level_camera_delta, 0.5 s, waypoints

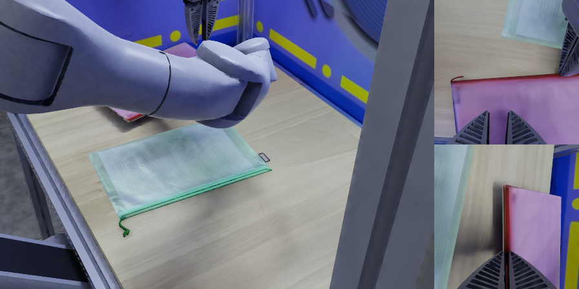R -135 739 1118, -50 65 58, -42 -76 49, 2. L -43 610 1229, -9 99 11, -81 0 -59, 22. Camera 788, 0 61 79, 100 0 0

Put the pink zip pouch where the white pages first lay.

R597498327499518499498 L500500500500500500501
